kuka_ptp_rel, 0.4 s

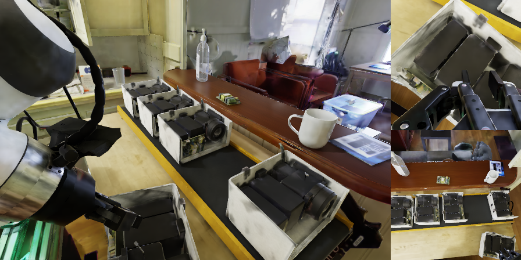R joints -41 -15 -21 -150 44 134 48, 299 -329 169, 56 19 -81, 56 -80 20, 31. Camera 313 -607 496, 32 81 -49, 94 -35 3

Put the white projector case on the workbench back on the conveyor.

PTP_REL {A1 3.95, A2 10.90, A3 6.34, A4 18.60, A5 -23.11, A6 -9.97, A7 2.85}
GRIP(30.8)
